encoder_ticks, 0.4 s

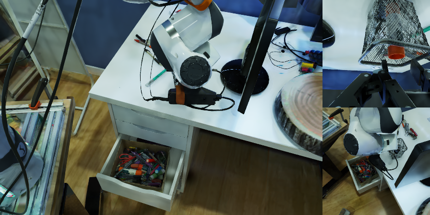R joints 4 31 20 -124 89 147 -143, 508 333 131, 11 75 -65, -99 14 0, 40. Camera 362 -338 748, 5 63 -78, 100 -9 0
2095,2397,2274,639,3063,3725,425,40

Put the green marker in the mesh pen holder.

2174,2259,2329,519,3180,3890,551,40
